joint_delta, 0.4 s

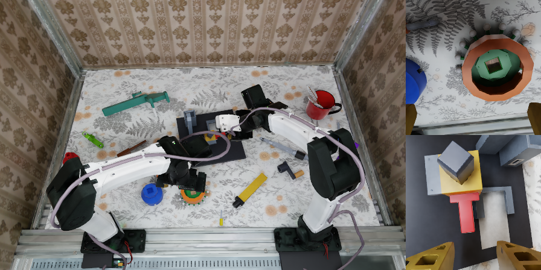R joints 22 101 68 -28 -22 -70, 358 -76 97, 25 52 -82, 94 8 33, 34. L joints -59 89 64 -63 -1 -48, 155 84 94, 2 0 -100, -13 -99 0, 92. Camera -161 0 965, 50 2 -87, 0 -100 -2

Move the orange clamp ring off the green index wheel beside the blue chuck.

R412427470416517557501 L473575526549504451501
